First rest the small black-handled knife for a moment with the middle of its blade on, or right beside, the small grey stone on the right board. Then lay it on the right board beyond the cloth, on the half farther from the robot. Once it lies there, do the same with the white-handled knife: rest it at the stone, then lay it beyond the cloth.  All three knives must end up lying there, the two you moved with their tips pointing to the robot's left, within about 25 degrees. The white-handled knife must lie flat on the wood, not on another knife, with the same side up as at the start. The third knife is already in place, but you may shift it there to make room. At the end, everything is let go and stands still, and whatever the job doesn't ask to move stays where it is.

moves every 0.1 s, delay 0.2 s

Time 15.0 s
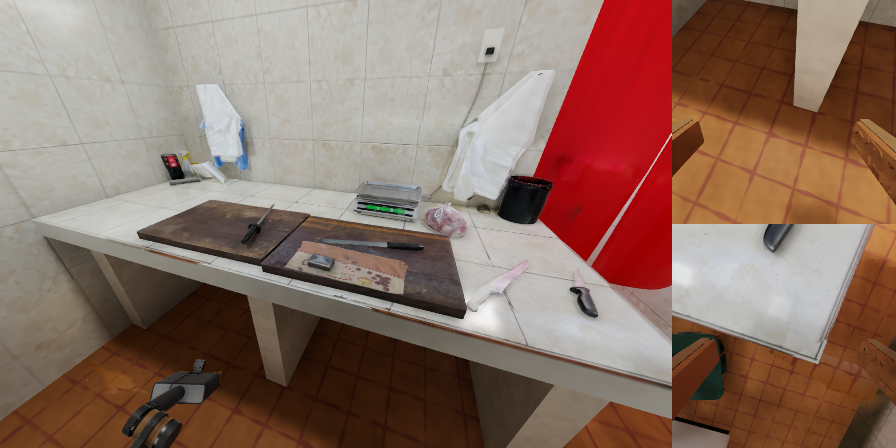C527 R674575327501598521600499500072e655489238 L393697361498568573600503501072e391650230 E500526

B520503512
B520503512
B520502512
B520502512
B520502512
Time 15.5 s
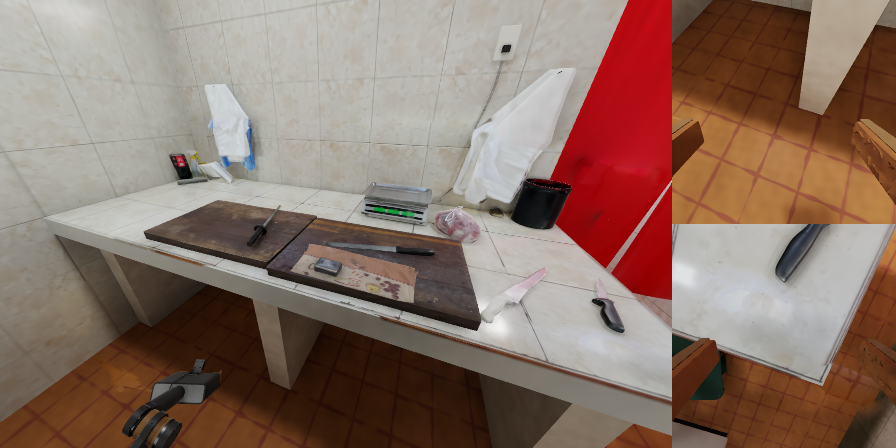C527 R673576328501598521600499500072e653489239 L392697364498568573600503500072e389651233 E500526

B520503512
B520503512
B520503512
B520503512
B520503512
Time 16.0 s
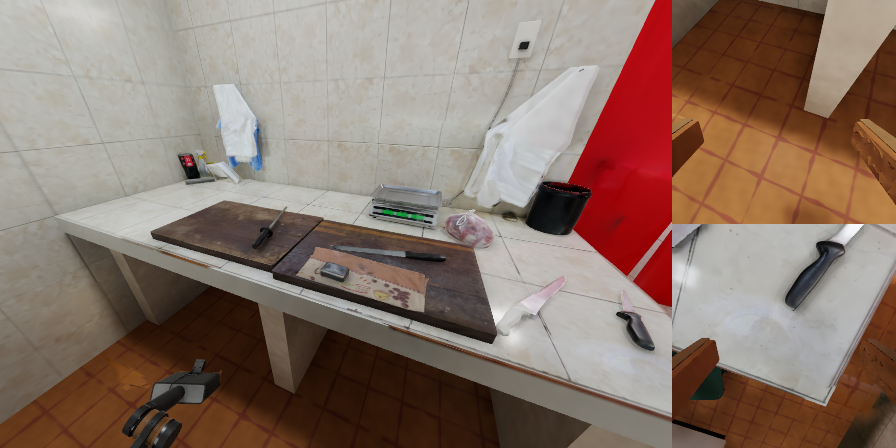C527 R672578327501598521600499499072e652491239 L392699363498568573600503500072e388653233 E500526

B520503512
B520503512
B520503512
B520503512
B519502512
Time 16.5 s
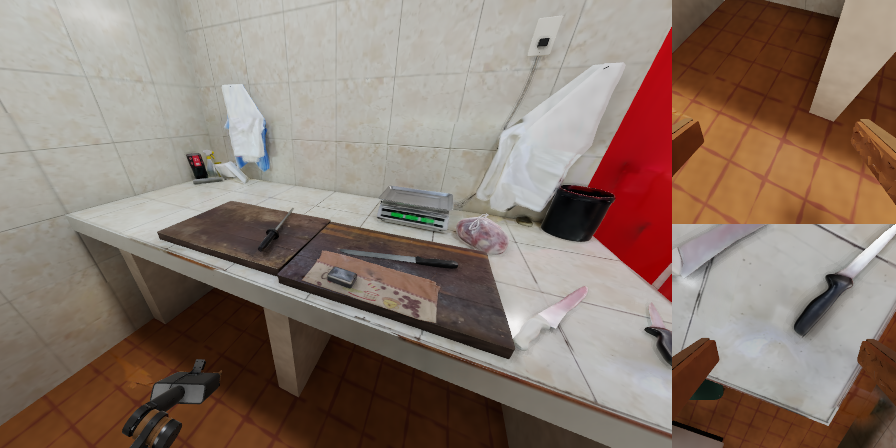C527 R675579327501598521600499499072e654493239 L394701364498568573600503500072e390654233 E500526

B519502512
B520502512
B520503512
B520503512
B520503512
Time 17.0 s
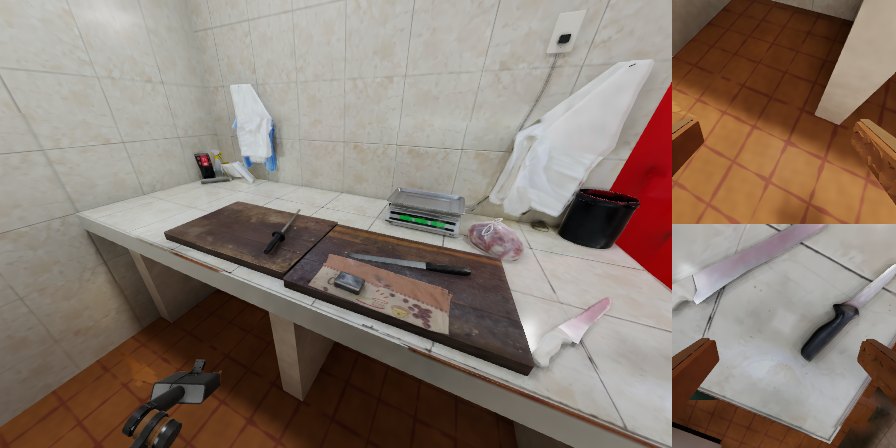C527 R673577326501598521600499499072e653490238 L393698362498568573600503500072e389652232 E500526

B520503512
B520503512
B520503512
B520502512
B520502512
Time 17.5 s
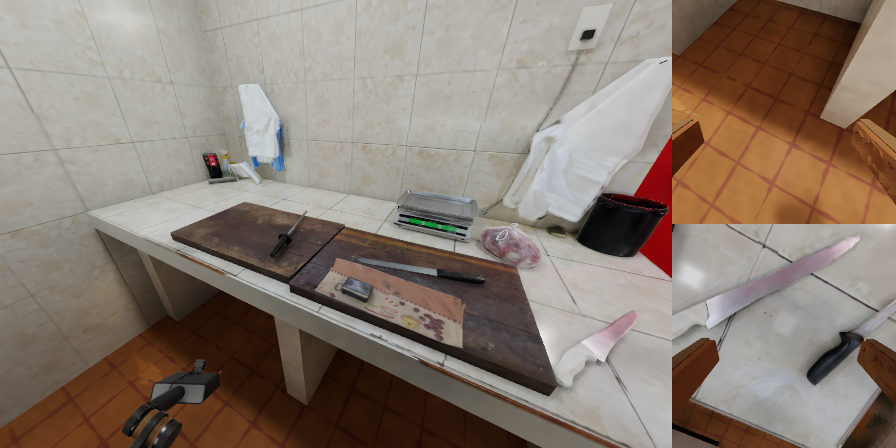C527 R674578328501598521600499499072e654491240 L394699364498568573600503500072e390653234 E500526

B520502512
B520503512
B520503512
B520503512
B520503512
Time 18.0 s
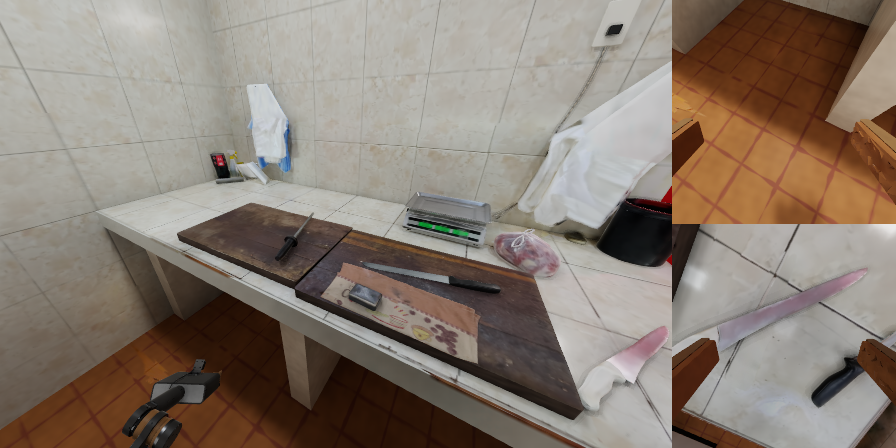C526 R674576330501598521600499500072e655489241 L393697363497568573600503501072e391651233 E500526

B520502512
B515502508
B510501505
B505501503
hold
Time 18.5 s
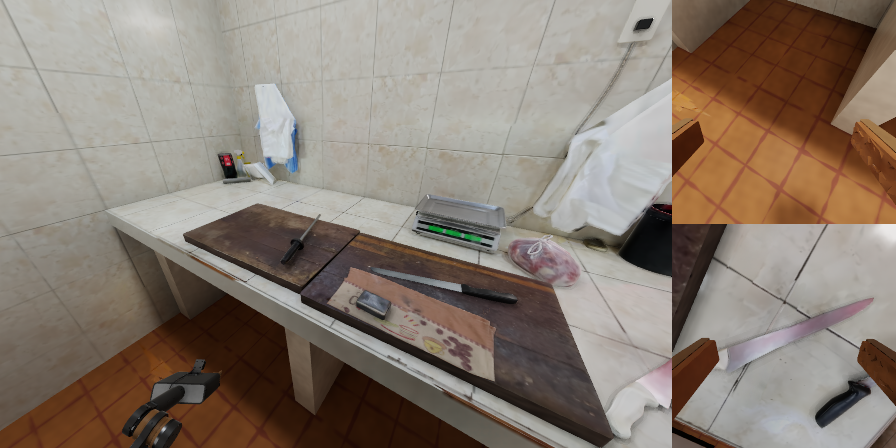C527 R670577325501598521600499498072e649490236 L390698364499568573600503499072e385652233 E500526

hold
hold
hold
E298554
E298554
E344520
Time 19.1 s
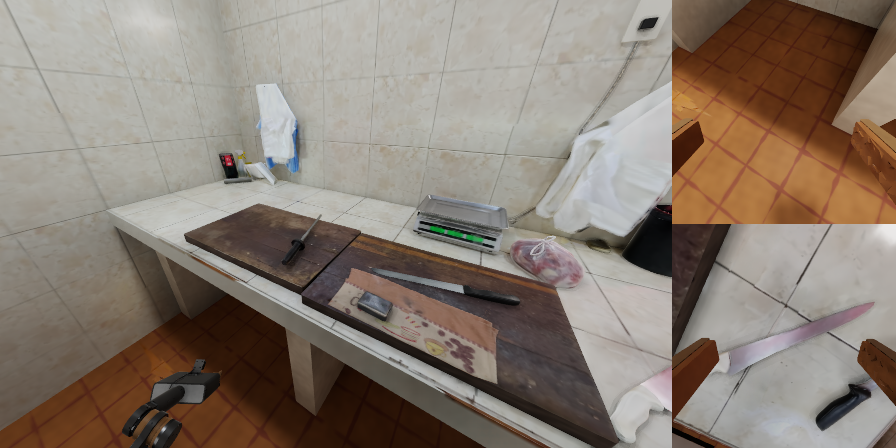C527 R674576330501598521600499500072e655489242 L394697365498568573600503500072e390651234 E496528

E414501
E477500
hold
hold
R510504496500503501485
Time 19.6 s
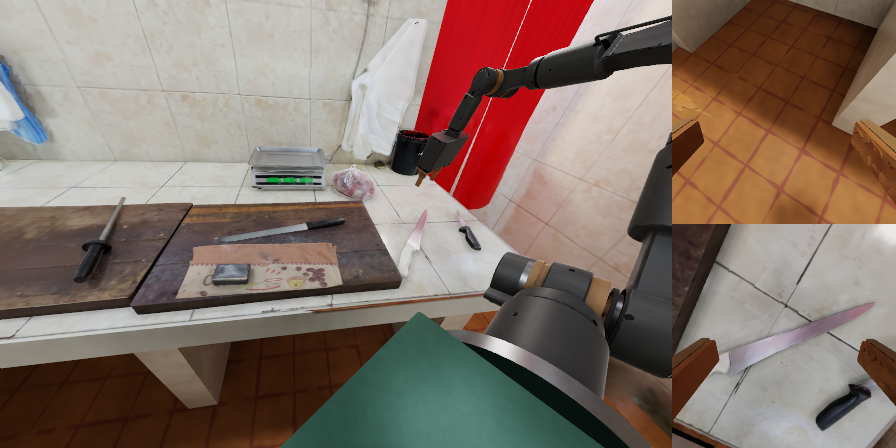C536 R575574416488598517577499564072e617487335 L337695264452568555577503564072e418649161 E460537

R520509493500505501485
R534516488500513500492
R545522484500520500500
R547524483500524500500
R545523483500526500500
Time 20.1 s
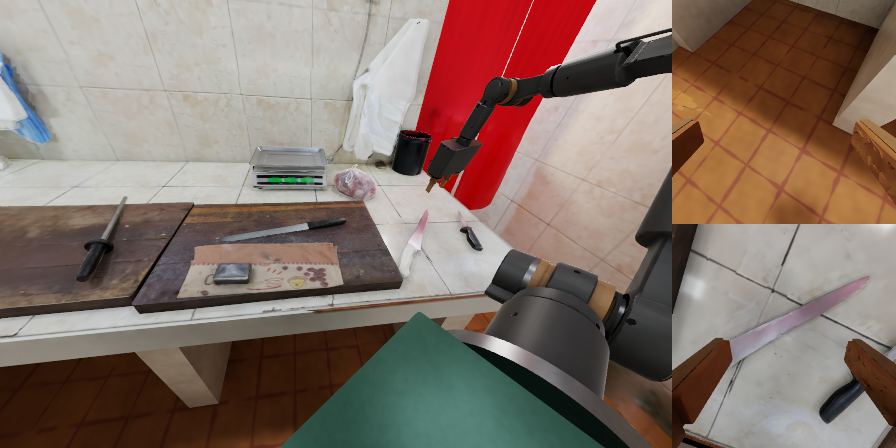C536 R586579413490598519586499552058e622488330 L337695264452568555577503564072e418649162 E460537

R546526483499527500500
R545528483500527500500
R542530484500523500500
R540531485500520500500
R529524489500513500500
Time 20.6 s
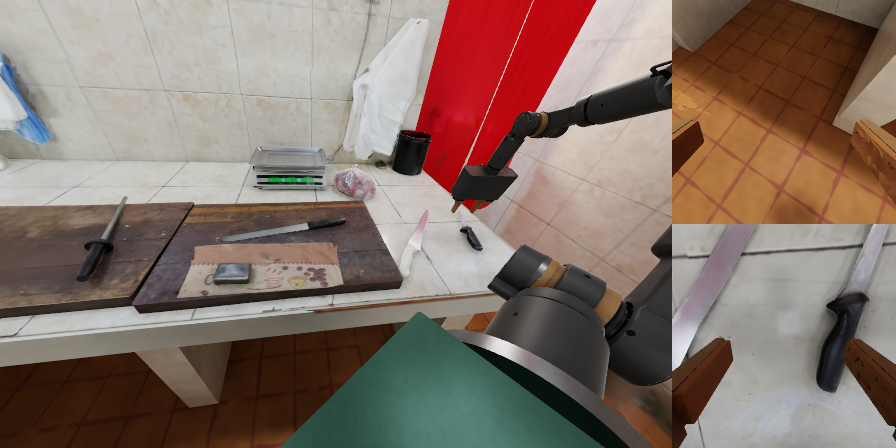C536 R611594404499598521600500504057e628489321 L337695264452568555577503564072e418649162 E460537

R518517492499506500500
R508508497
R502502499
hold
hold
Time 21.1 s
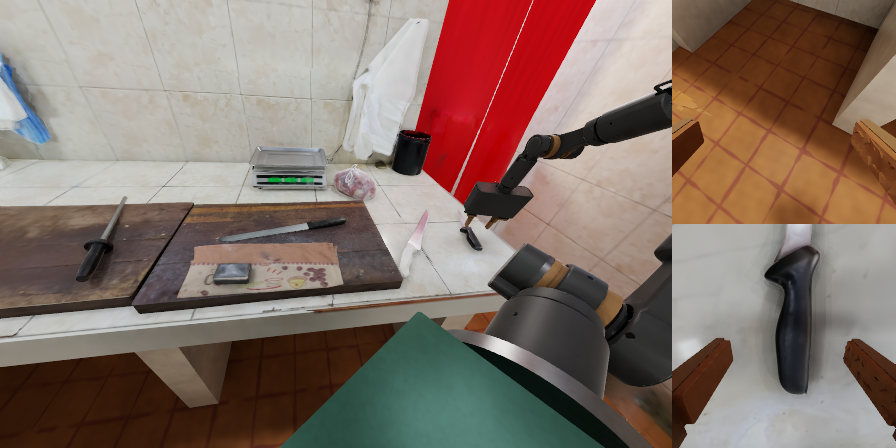C536 R623603400504598521599499487057e631491321 L337695264452568555577503564072e418649162 E460537

R502509501
R504518503
R502526502
R502531501
R501523499
R500515498
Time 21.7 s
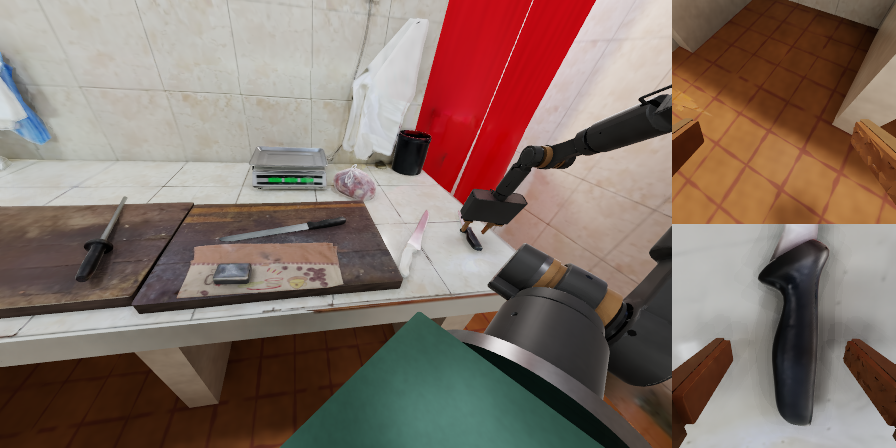C536 R623611402503598522599499487057e632493324 L337695264452568555577503564072e418649162 E460537

R500507500500500500460
R500501500500500500460
R500500500500500500460
R500500500500500500464
R500500500500500500469
